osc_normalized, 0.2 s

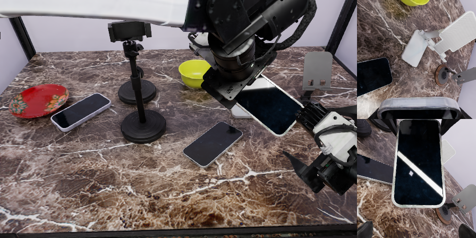R 142 -197 128, 91 30 -29, 42 -68 60, 94. L 253 -96 166, 59 -30 -74, 42 -67 61, 76. Camera -157 32 435, 75 -1 -66, -2 -100 -1

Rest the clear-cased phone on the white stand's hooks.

[0.106, 0.058, 0.006, -0.001, -0.006, 0.014, -1.00, -0.001, 0.003, 0.002, 0.000, 0.000, 0.000, -0.30]
